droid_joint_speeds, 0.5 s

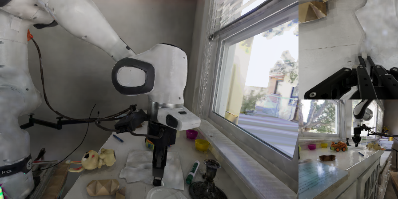R joints -11 0 -18 -131 1 132 -5, 453 -249 14, 0 0 -100, 40 91 0, 9. Camera 312 -586 285, 28 95 -15, 96 -27 8

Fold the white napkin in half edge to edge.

[0.01, -0.13, 0.02, 0.10, -0.05, -0.22, 0.06, 1.00]
